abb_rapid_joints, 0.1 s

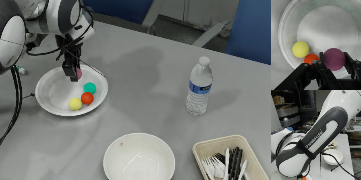R joints 16 45 10 -89 -11 133 87, 639 289 85, 0 -1 -100, 83 55 0, 39. Camera 105 -353 835, 56 43 -71, 61 -79 0
MoveAbsJ [16.0,44.6,10.2,-89.5,-10.7,133.0,87.4], vmax, fine, tool0;
g_MoveTo 39.1;

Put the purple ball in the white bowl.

MoveAbsJ [15.8,43.7,10.4,-90.2,-10.2,132.4,87.1], vmax, fine, tool0;
g_MoveTo 38.3;
